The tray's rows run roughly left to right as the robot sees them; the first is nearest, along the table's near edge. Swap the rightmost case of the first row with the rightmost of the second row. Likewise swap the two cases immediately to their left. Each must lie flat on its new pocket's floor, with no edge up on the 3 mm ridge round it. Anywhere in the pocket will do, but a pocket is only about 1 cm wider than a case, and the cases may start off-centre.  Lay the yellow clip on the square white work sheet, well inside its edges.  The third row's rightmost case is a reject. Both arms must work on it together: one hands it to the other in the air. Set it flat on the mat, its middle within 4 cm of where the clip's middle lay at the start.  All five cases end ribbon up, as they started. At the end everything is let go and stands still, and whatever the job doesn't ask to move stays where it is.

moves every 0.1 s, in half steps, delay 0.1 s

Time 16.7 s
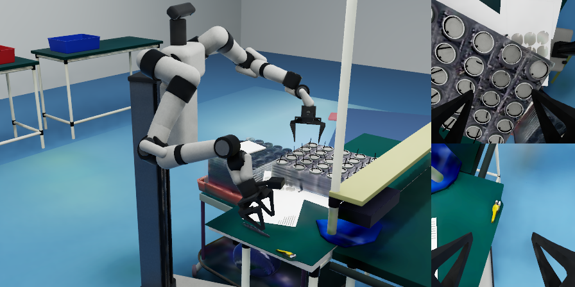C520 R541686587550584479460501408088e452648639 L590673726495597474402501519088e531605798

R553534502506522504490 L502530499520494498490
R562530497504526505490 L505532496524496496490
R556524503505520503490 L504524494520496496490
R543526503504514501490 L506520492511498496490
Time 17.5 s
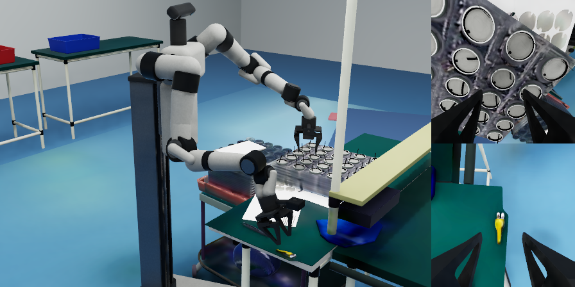C520 R554701586538588473441502420058e473649646 L591684727500600494401501515062e535608790

R513512500500504500490e522502516 L500516500
R509512501499502498492e516504518 L497518499
R509514508 L502516499
R503516501 L502518499
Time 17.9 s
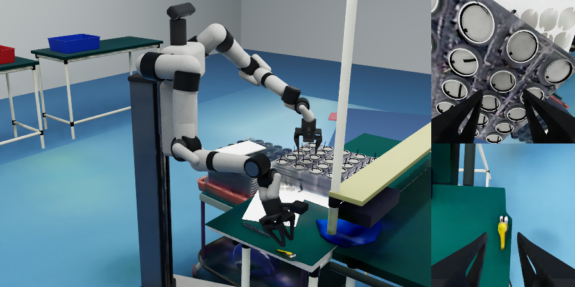C520 R556703587538588472440501420045e476649648 L591686727500600496401500514062e535609789

R500518500 L501516497
R501516502 L501516497
R503510503 L501510496
R503504503 L501506497
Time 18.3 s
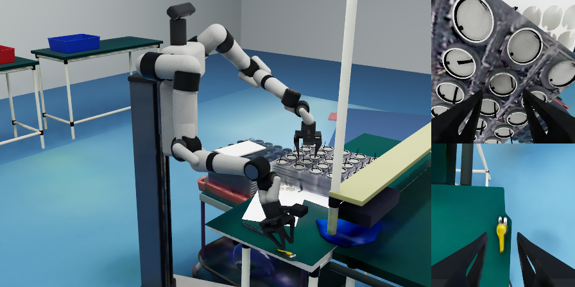C520 R556705586538588472439501421044e477649649 L591689727500600496401500514062e535611789

R503502503 L503502497
R503502503 L503502497
R503502503
R503502503
hold
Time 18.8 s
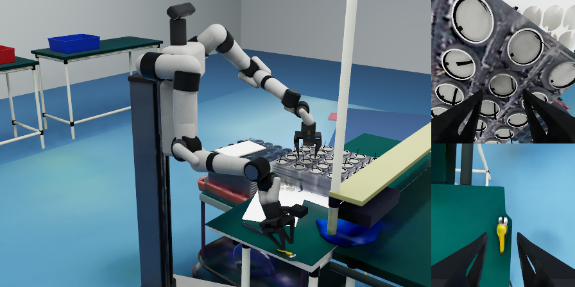C520 R556706586538588472439501421044e477649649 L591690727500600496401501514062e535611788

hold
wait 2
R500514500 L499508498
R500526500 L499516498
R497532499 L497522497
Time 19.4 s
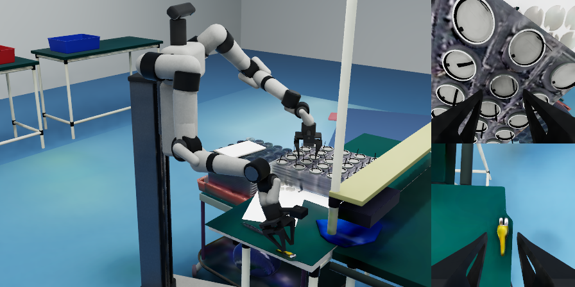C520 R556708586538588472439502421044e477650649 L592691726500600496401501514062e535612788

R501532502 L497522497
R501520504501498502495 L497512497499500503495
R503506503501498502495 L497504499499500503495
R501504502501500502490 L497500499500500500490
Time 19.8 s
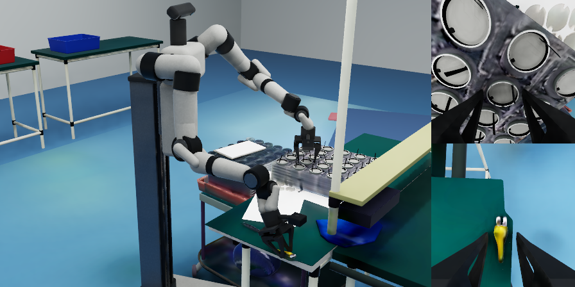C520 R556712586538588472439502421041e477649649 L591694726500600496401500514058e535614787

R498502501500500500490 L500500500500500500490
R498502501500500500490 L499500498500500500490
R499500498500500500490 L497500499500500500490
R499498498500500500490 L500500500500500500495
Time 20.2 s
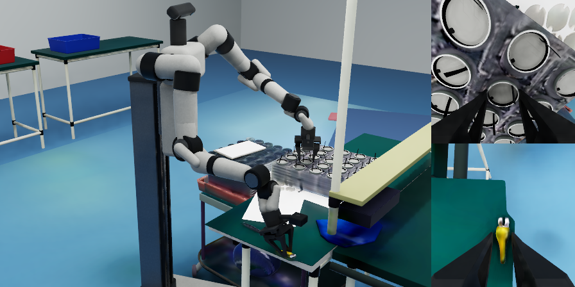C520 R556712586538588472439502421026e478649649 L591694726500600496401501515047e535614787

R500500500500500500490 L500498500500500500495
R500500500500500500490 L500500500500500500495
R500500500500500500492 L500500500500500500505
R501500502500500500492
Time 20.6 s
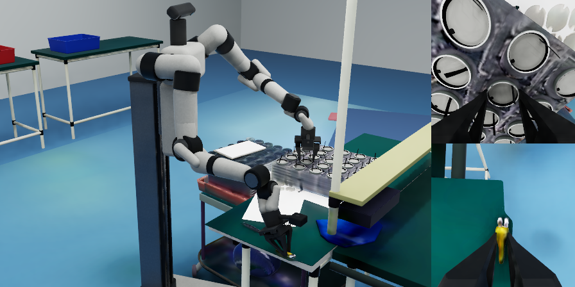C520 R556712586538588472439501421015e478649649 L591694726500600496401501515047e535614787

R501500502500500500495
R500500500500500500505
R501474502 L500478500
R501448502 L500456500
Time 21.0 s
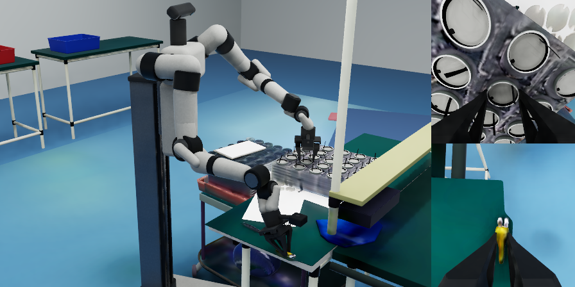C520 R556712586538588472439501421015e477649649 L591694726500600496401501515047e535613787

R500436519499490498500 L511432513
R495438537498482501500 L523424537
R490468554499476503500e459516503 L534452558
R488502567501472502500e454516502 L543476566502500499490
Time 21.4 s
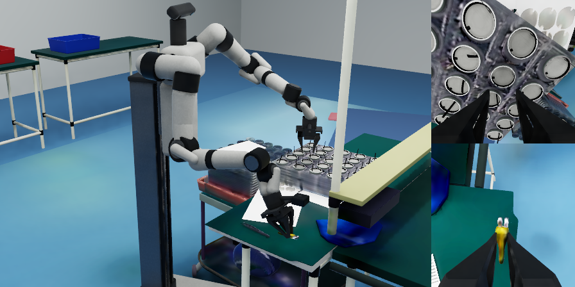C520 R558698592542587475447502416015e474650648 L593682729500600495401501515040e535607790

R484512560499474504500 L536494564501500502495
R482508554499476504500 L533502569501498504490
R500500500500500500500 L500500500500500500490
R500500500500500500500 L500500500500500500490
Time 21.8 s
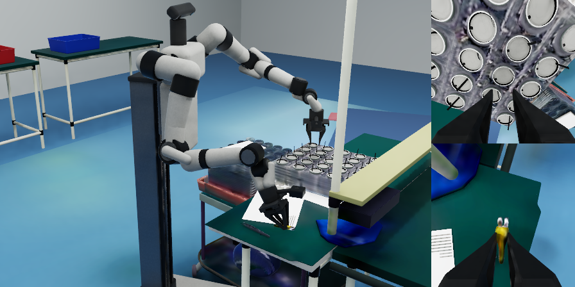C520 R557699603544588483461502408015e466652648 L601680740501600495401502515026e534604794

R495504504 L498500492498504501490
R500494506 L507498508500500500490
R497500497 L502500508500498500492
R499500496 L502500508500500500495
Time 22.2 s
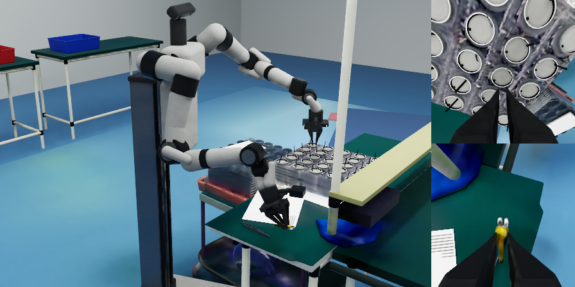C520 R557699604545588483461502408015e466652649 L600680738500600494401501516009e534604794

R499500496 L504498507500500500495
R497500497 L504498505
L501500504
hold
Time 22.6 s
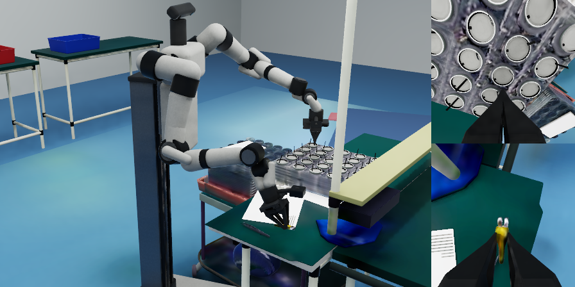C520 R557699604545588483461502408015e466652648 L600680739500600494401501516000e534604794

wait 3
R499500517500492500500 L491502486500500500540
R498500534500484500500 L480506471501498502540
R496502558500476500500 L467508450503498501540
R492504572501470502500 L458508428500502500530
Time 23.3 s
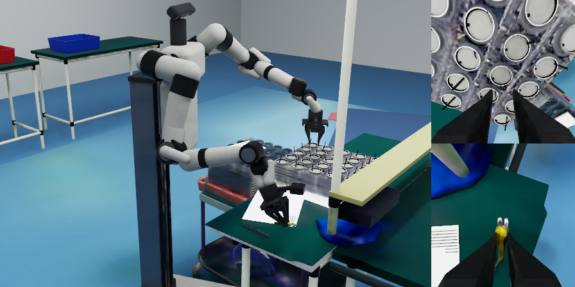C520 R557698608546588486468501405015e464652647 L599681738500600496401500513037e534604794

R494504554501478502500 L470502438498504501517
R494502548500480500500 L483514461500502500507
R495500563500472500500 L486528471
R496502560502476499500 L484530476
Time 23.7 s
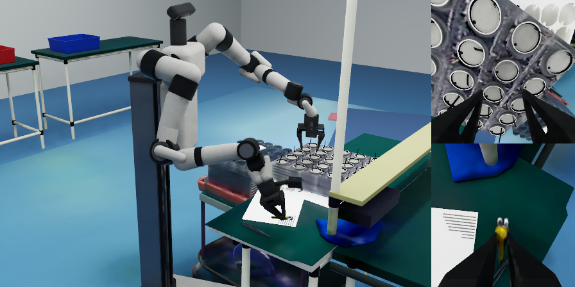C520 R556698620547588494485501401015e458651645 L594683728500600496401500515061e535607790

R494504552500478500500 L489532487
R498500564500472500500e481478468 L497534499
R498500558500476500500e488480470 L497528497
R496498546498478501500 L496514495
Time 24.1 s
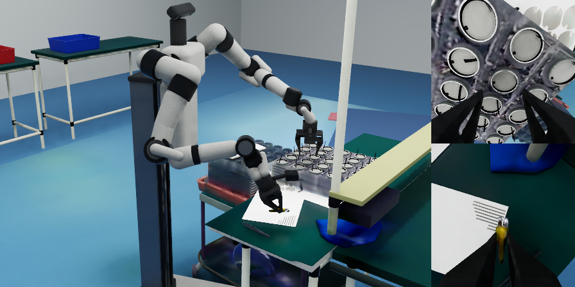C520 R555700634546589505504504400015e454649640 L592688727499600496401500514061e535610788

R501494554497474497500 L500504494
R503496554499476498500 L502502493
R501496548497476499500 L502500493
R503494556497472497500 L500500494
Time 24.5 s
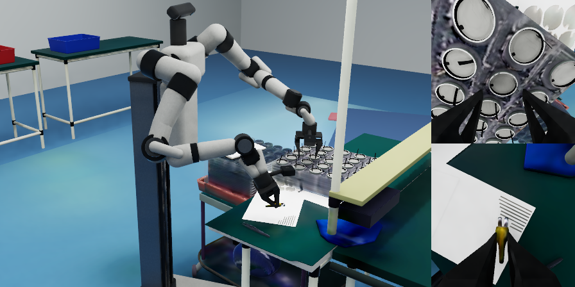C520 R553701644544589512520504402015e453645636 L592690727499600496401499514061e535611788

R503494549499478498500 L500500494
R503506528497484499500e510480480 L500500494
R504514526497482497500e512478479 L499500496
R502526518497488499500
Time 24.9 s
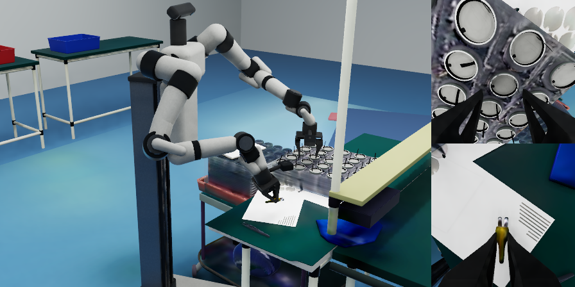C520 R553701654543588519535503406015e454642633 L592690726499600496401500514061e535611787

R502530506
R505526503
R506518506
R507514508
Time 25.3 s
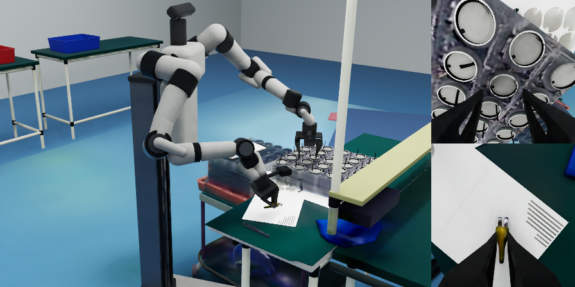C520 R552707655541589519538502407015e455641632 L592690726499600496401500514061e535611787

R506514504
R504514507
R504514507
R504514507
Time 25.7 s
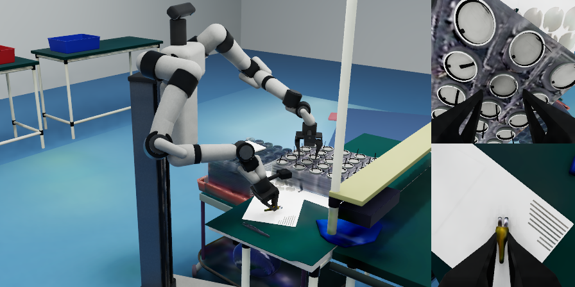C520 R553710655542589519538502407015e455641633 L592690726499600496401500514061e535611787

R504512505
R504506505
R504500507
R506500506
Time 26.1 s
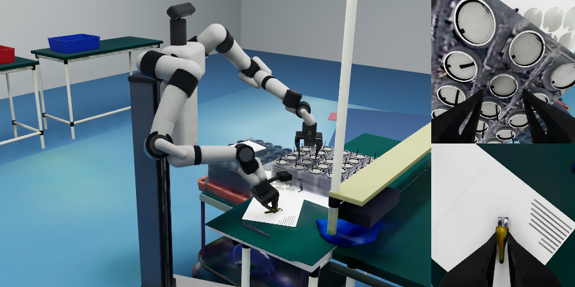C520 R553711655542589519538502407015e455642633 L592690726499600496401500514061e535611787

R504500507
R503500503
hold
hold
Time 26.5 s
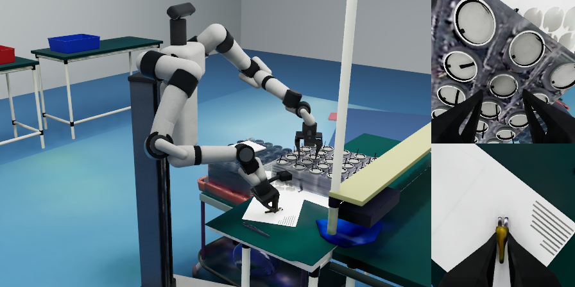C520 R553711656542589519538502408015e455642634 L592690726499600496401500514061e535611787

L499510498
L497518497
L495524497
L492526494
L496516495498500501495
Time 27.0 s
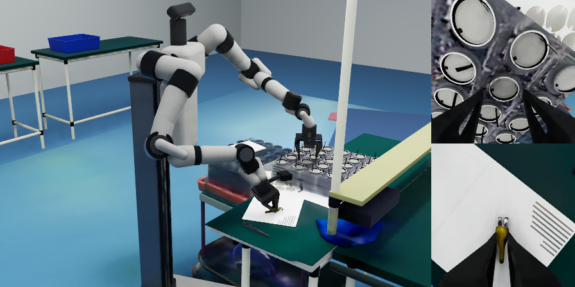C520 R554711656542588519538502408015e456642634 L592692726500600496401500514061e535612787

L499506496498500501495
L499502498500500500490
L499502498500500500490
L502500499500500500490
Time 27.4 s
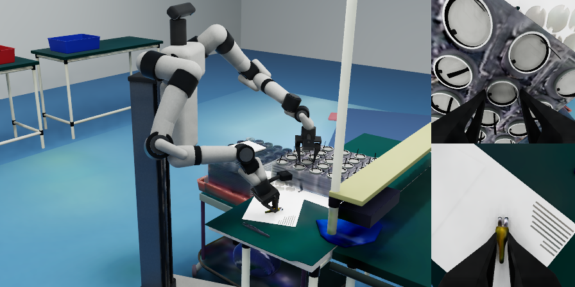C520 R554711656542588519538502408015e456642634 L591694726500600496401500514050e535614787

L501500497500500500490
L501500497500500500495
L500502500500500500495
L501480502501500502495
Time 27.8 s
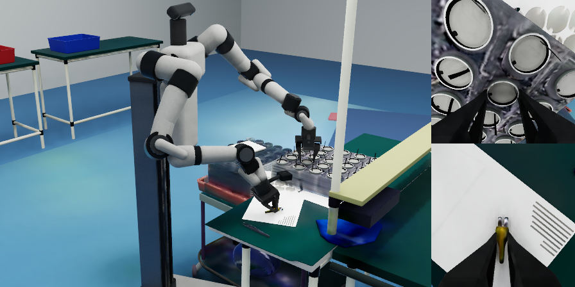C520 R554711656542588519538502408015e456642634 L591694725500600496401500514047e535613787

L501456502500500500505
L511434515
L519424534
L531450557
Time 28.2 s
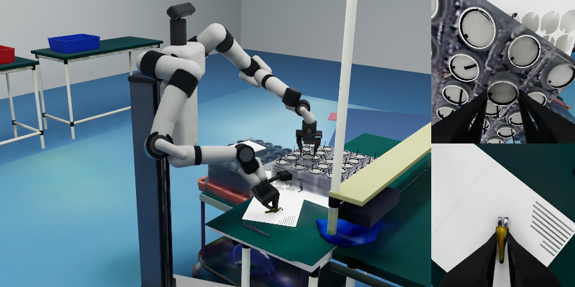C520 R553711656542588519538502408015e456642634 L592686726499600495401500515047e535609788

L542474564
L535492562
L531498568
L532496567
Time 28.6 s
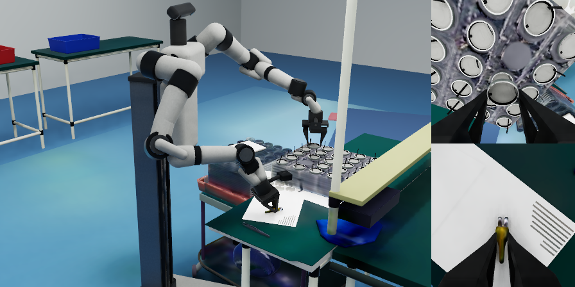C520 R553711656542588519538502408015e455642634 L600680737501600495401502516047e535604793

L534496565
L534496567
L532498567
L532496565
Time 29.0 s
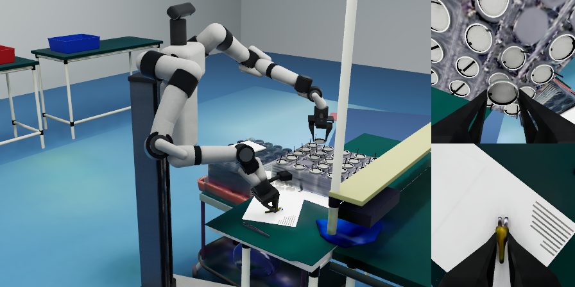C520 R553711656542588519538502408015e455642634 L608679749501600495401502516047e534602795

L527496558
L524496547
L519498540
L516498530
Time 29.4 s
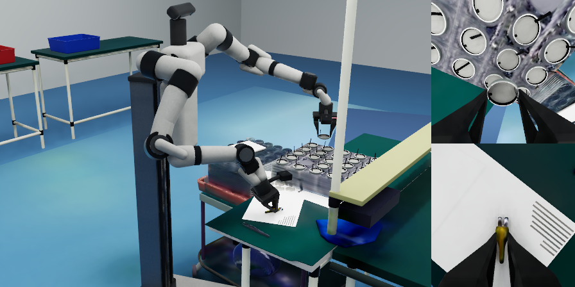C520 R553711656542588519538502408015e455642634 L614678759501600496401501515047e534601796

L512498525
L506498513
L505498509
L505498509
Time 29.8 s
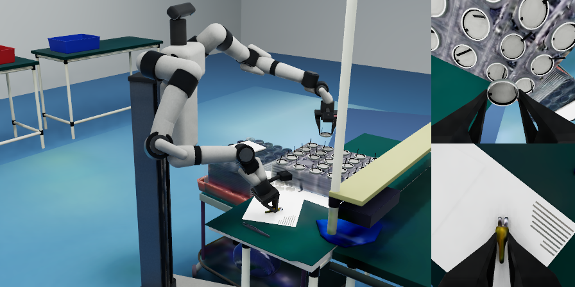C520 R553711656542588519538502408015e455642634 L617678764500600496401501514047e534601796

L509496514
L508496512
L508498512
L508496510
